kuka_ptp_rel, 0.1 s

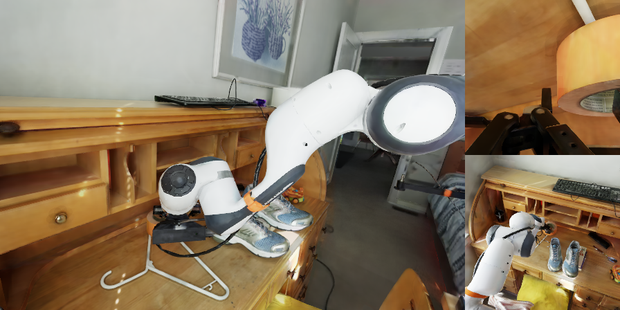R joints 0 61 7 -71 -79 142 107, 841 -10 61, 53 -51 -68, 69 72 0, 55. Camera 345 464 473, 52 -81 -26, -83 -56 9

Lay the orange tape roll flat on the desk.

PTP_REL {A1 -0.20, A2 0.85, A3 0.22, A4 1.13, A5 0.27, A6 -0.11, A7 -0.52}
GRIP(55.1)
